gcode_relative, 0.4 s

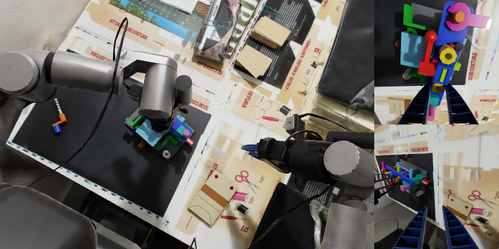R 388 -275 187, -3 57 -82, -1 -82 -57, 28. L 389 -30 126, 0 -1 -100, 100 0 0, 25. Camera 229 -168 971, 19 10 -98, 44 -90 0

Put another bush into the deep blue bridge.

T1 G91 G1 X0.0 Y0.0 Z0.0 A0.0 B0.0 C0.0 S27.7
T2 G91 G1 X0.0 Y0.0 Z0.0 A-0.1 B0.3 C-14.9 S10.3
